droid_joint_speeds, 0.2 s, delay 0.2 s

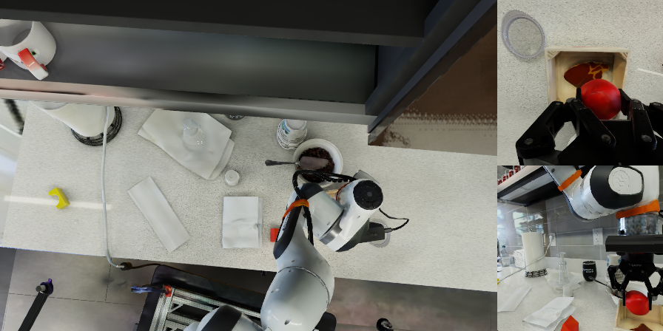R joints -4 -2 -20 -141 1 138 -49, 432 -187 95, -1 2 -100, -40 92 2, 54. Camera 232 20 1462, 19 5 -98, 27 -96 0

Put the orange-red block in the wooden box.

[0.01, 0.08, 0.03, -0.01, 0.05, 0.09, 0.00, 0.84]
